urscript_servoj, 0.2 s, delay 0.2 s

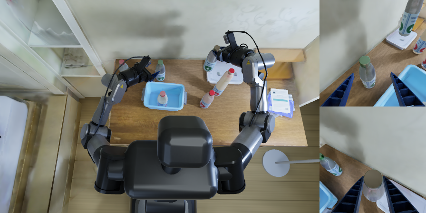R joints -52 -52 2 -80 112 -73 72, 602 -260 346, 66 41 -63, 53 -85 0, 38. L joints -35 35 -10 -99 -115 -56 -66, 537 79 259, 60 -66 -46, -74 -67 0, 69. Camera -12 35 1261, 30 1 -95, 1 -100 0
servoj([-0.9136, -0.9040, 0.0398, -1.3947, 1.9630, -1.2777, 1.2549]) # right
rq_move(160) # right
servoj([-0.6035, 0.6022, -0.1758, -1.7235, -2.0097, -0.9801, -1.1536]) # left
rq_move(81) # left

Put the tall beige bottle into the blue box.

servoj([-0.9342, -0.8533, 0.1700, -1.6151, 1.9312, -1.2798, 1.3792]) # right
rq_move(255) # right
servoj([-0.6701, 0.5591, -0.2165, -1.5663, -2.0574, -0.9477, -1.1305]) # left
rq_move(79) # left
